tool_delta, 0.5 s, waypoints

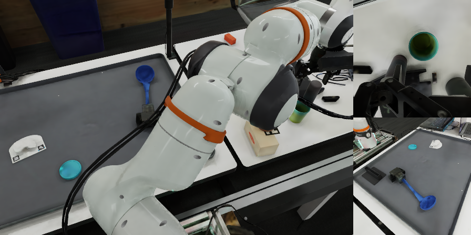R 468 691 718, 3 100 -3, -100 3 -6, 87. Camera 869, 0 77 64, 100 0 0

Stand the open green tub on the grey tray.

R506500573497497499501
